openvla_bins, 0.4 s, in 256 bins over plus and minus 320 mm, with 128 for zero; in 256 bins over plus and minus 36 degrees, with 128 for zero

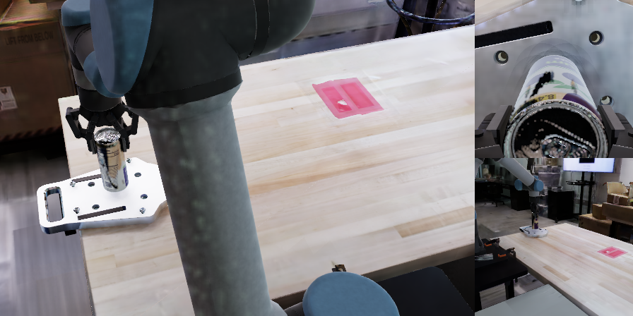R -251 -27 1154, -1 74 67, 99 -7 9, 50. Camera 890, 1 -75 -66

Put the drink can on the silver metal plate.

128 129 129 128 128 128 29
